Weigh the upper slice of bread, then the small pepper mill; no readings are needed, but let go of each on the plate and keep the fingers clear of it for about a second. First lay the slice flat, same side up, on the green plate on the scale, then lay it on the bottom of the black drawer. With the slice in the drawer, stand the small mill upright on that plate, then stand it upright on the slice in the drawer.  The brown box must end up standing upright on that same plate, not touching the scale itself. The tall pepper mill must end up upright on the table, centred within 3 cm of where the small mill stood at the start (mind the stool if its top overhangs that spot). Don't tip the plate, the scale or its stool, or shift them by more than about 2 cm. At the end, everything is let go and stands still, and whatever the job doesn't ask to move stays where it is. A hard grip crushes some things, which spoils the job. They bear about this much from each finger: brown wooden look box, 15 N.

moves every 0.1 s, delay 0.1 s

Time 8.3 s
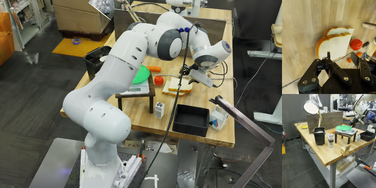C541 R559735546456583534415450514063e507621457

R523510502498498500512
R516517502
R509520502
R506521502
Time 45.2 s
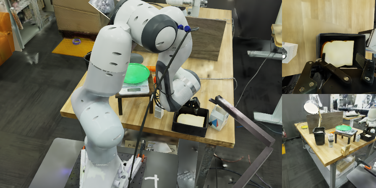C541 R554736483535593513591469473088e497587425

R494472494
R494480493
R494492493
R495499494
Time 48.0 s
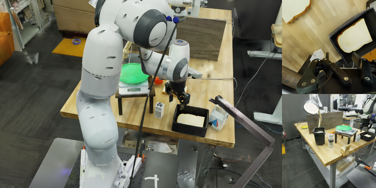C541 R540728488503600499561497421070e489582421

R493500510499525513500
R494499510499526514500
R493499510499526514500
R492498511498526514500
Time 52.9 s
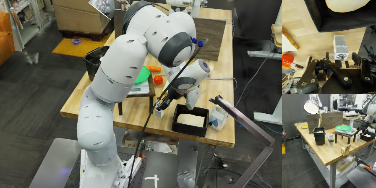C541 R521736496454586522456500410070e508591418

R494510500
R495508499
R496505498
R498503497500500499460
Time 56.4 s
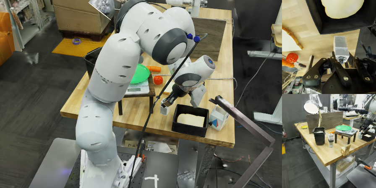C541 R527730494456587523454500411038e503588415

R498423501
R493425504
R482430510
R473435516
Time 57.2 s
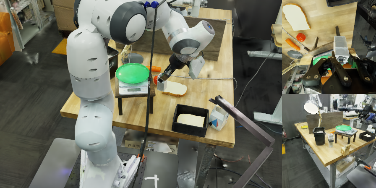C541 R521696501456587522456501410038e475576415

R463471523
R464476524
R463479525
R466482524
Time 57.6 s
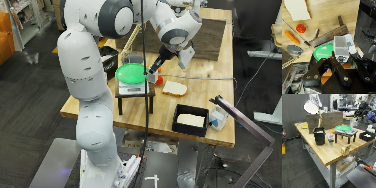C541 R511689509457588522456501410038e466575417

R464482527
R463482530
R468483528
R467484531
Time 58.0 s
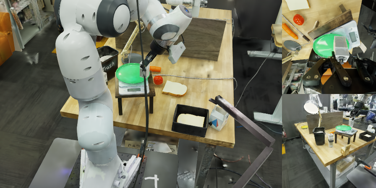C541 R499687516455587521457499410038e463575418

R468485532
R472486528
R477494525
R482502521
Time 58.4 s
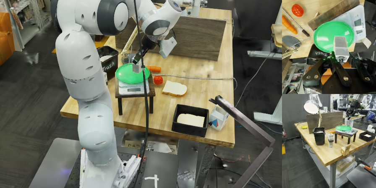C541 R491685523456588520457499410038e462576418

R488503516502501502490
R492508512502501503490
R496510508501501503490
R497512506
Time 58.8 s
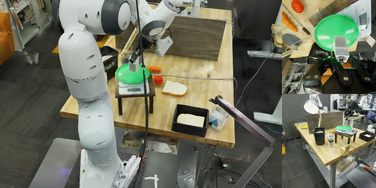C541 R487687527457587521456500410038e464576419

R497511505
R497509505
R497506505
R497505505
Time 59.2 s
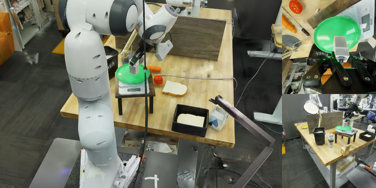C541 R488691527455587522456500410038e468576420

R497504505
R497503505
R497503504
R497503504
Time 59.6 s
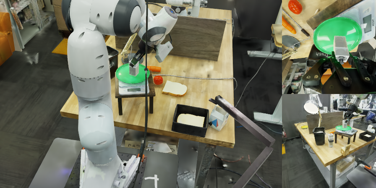C541 R487693527455587522456500410038e470577420

R497501504
R497500504
R497499504
R498498504
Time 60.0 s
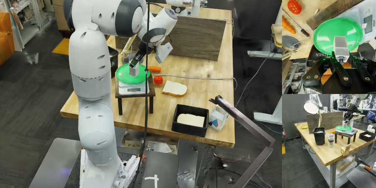C541 R487694527455587522456499410038e471577420

R497498504
R498498504
R498498503
R498498503
R499498502
R500498502
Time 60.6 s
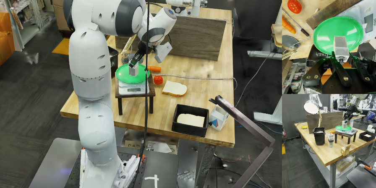C541 R487694528455587522456500410038e471577420

R500498502
R501498502
R501498502
R501499501
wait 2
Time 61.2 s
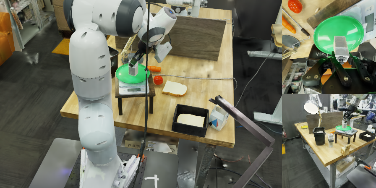C541 R487693528455587522456500410038e471577420

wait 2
R500500500500500500540
R500500500500500500540
R500500500500500500540
R500500499500500500540
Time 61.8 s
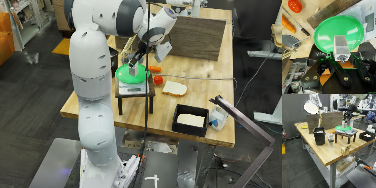C541 R487693528455587522456500410051e471577420

R500500499500500500532
R500501498500500500523
R500501498500500500514
R500501499500500500505
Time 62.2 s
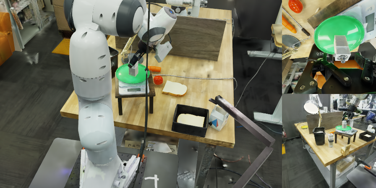C541 R487693528455587522455500410085e471577420

hold
hold
hold
hold
hold
hold
hold
R499500499
hold
R500500499
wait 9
R500499500500500500460
R500499500500500500460
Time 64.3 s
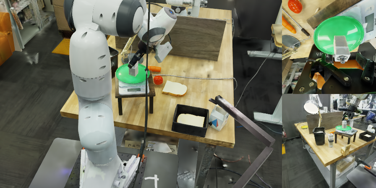C541 R487693528455586522455500410087e471577420

R500499500500500500460
R500500500500500500460
R500499500500499500460
R500499500500499499463
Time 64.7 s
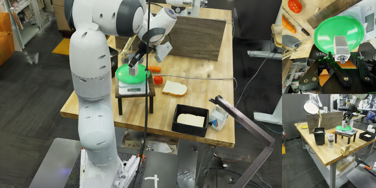C541 R487693528455586522455500411056e471577420

R500499500500500500472
R500500500500500500481
R500500500500500500481
R500500500500500500481
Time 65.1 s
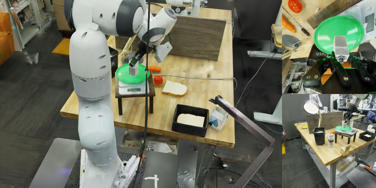C541 R487693528455586522456500410038e471577420

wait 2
R500492500
R500485500
R502473498
R505462496
R512465493500506500490
R518472490500512499490
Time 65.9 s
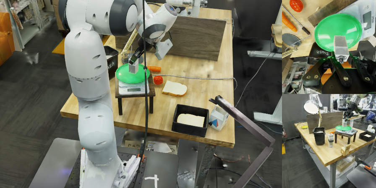C541 R487688528455586523455500411038e466576419

R526483483499519499490
R532493476498524500490
R536499471498527500490
R538503469498528500490
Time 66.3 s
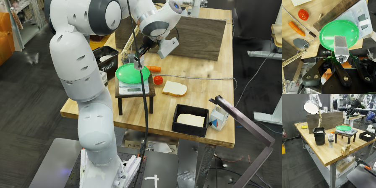C541 R494682526459586530443502418038e457575418

R539506471498529500490
R539509473498530499490
R539513473498530499490
R539516473498530499490
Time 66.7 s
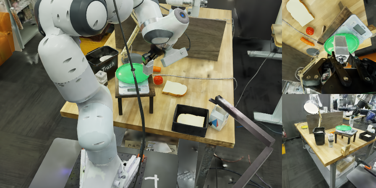C541 R505684517467586540423500436038e450576416

R527512480498522500490
R526514481499522500490
R529517482499524500490
R523514486499520500490
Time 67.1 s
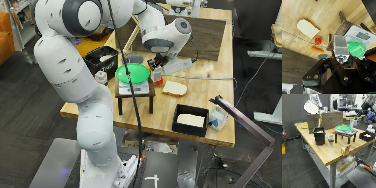C541 R515688511478586546410501456038e447576416

R525517483499521501490
R528518482499523501490
R523515486499519501490
R524518485499520501490
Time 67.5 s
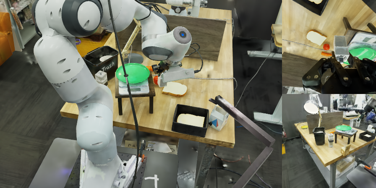C541 R523692505489586549403501475038e447576416

R527521485499522502490
R521519490500518502490
R523523489500520503490
R526525488500522503490
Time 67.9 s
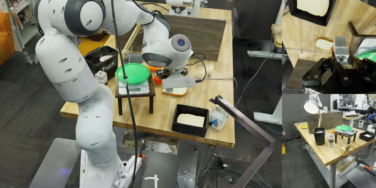C541 R532697498500587550400503496038e449576416

R520521492500518503490
R522525490500519503490
R525527489500520503490
R522525491500518503490
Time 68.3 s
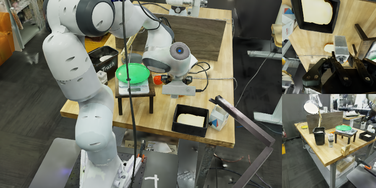C541 R539702493510586549401503515038e456575417

R523529490501519504490
R526531490501521503490
R523527495501517503490
R525529496501517503490
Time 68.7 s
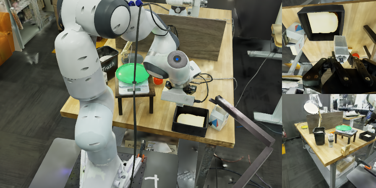C541 R545708487519587546406503533038e464575417

R528531495502518503490
R527533496502517502490
R525537497501515503490
R521540499500511503490
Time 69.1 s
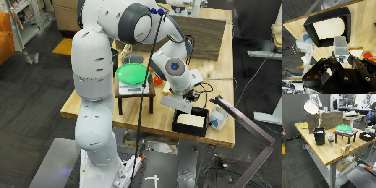C541 R552715482528586543414502552038e479578417

R516540501498507503490
R510534502497504503490
R505529505497501502490
R503525505
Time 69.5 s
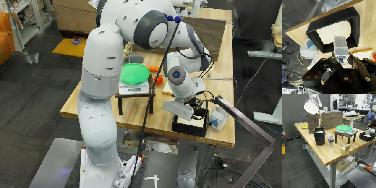C541 R556722481531585542419500559038e490582420

R501522505
R501521504
R501520504e506509517
R501519503e505508517
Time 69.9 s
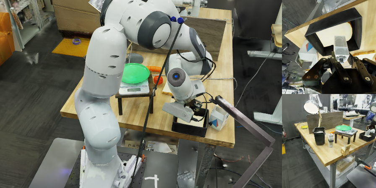C541 R557727481531586540420501560038e492584423

R500518504
R499517504
R499516503
R500516502
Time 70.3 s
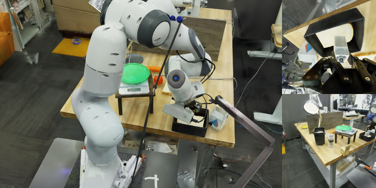C541 R557729482531586540419502559038e492584426

R500515502
R500514502e504507512
R500513502e504506512
R499512503
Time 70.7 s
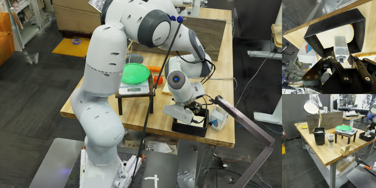C541 R557730481531586540419502559038e492585426

R498512503
R499512502
R500511501
R501509500
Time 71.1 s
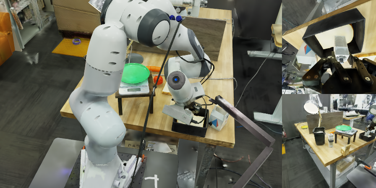C541 R557730482531586541419501559038e492585428

R501505500
hold
hold
hold
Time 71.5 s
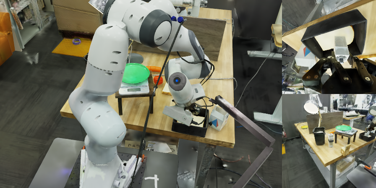C541 R557733482530587540419500559038e493586429

hold
R500499500500500500532
R500499500500500500532
R500499500500500500532
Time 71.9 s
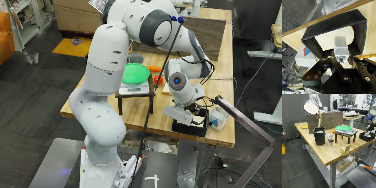C541 R557733482530587540419500559042e493586429

R499500499500500500523
R495489494500500500514
R491478489500500500506
R482468490500498500500
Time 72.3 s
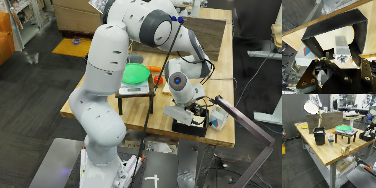C541 R557732482529587540419500559070e493586429

R473459489499495499500
R464456495497491499500
R458457500496487498500
R460464501496488498500
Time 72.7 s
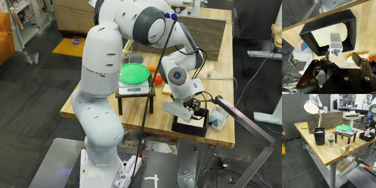C541 R552725484525587542415499553070e486582424

R459468501496488497506
R459470501496487497506
R464474500497488497505
R460474504498487498500
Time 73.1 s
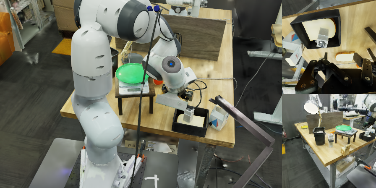C541 R543718488521588542409501542076e476578420

R457474507498485499500
R461477506498486499500
R459478507498485498500
R457479508497484498500
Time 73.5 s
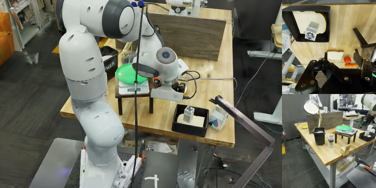C541 R531711493514589543403503526076e465575415

R462482507497485498500
R461483509497484498500
R460485510497483498500
R463487509497485498500
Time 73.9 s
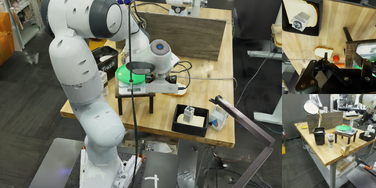C541 R520707499507590542400504509076e457574412

R462489511497484498500
R460490513497482498500
R464491512497484498500
R464490515497483498500
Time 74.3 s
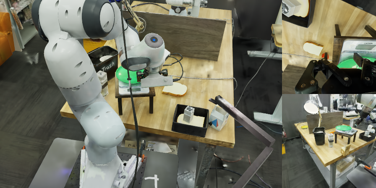C541 R508706504501592540401505491076e452574410

R463489519498482498500
R467489519498484498500
R465489520498483499500
R463489521498482499500
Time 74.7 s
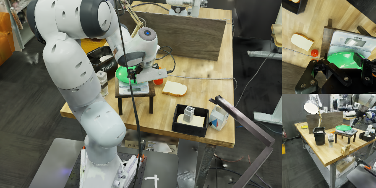C541 R497704509495593537404505473076e450575410

R466490520498484499500
R464492522498483499500
R462494523497482499500
R465496521497484500500
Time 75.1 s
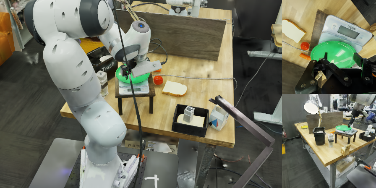C541 R487702515490594532410505456076e449575410

R463499523498484500500
R461501525498483500500
R465502523498485501500
R462503524498485501500
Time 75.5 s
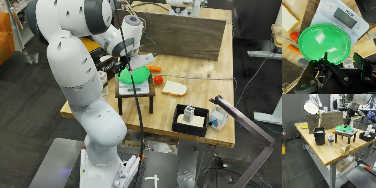C541 R476702520487595527419505441076e451575412

R461504525497485502500
R464504523498486502500
R461506525498485502500
R460507525498485502500
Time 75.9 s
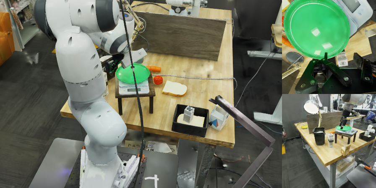C541 R465704526483596522429504430076e455575417

R462507524498486502500
R464506523498488502500
R469505521498489502500
R474504518498491502500
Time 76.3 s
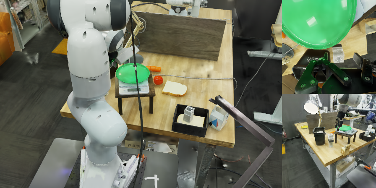C541 R455706531481597517440503420076e462577423

R477502516499492502500
R482501513499494502500
R487502511499496502500
R491504508499498502500
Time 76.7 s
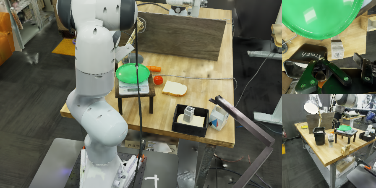C541 R449708534480597514447501415076e467579428

R493505507
R494506507
R494506508
R495504508
